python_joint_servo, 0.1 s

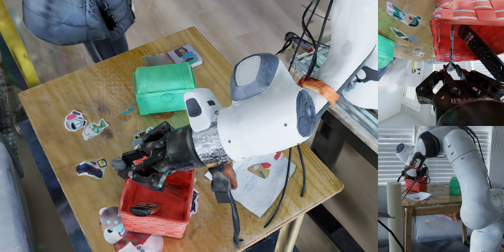R joints 35 33 -28 -85 -49 141 87, 825 70 111, 64 -52 -56, 63 78 0, 34. Camera 968 502 783, -33 -53 -78, -85 53 1
arm.servo_j([0.605, 0.571, -0.495, -1.488, -0.861, 2.465, 1.522])
arm.gripper.move(0.034)

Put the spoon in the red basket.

arm.servo_j([0.612, 0.544, -0.495, -1.528, -0.886, 2.480, 1.545])
arm.gripper.move(0.000)
